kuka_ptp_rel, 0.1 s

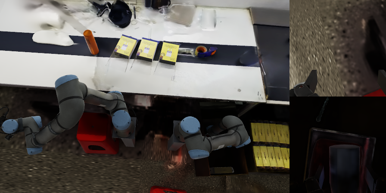R joints -160 -205 -70 -1 108 -179, 96 -631 -667, 26 20 -94, 91 26 31, 62. L joints 24 -118 -100 -28 74 39, -99 943 111, 9 46 -88, 95 -31 -7, 88. Camera -328 45 1475, 37 3 -93, 8 -100 0

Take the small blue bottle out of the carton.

R: PTP_REL {A1 0.04, A2 -0.19, A3 0.19, A4 0.02, A5 0.00, A6 0.04}
R: GRIP(62.4)
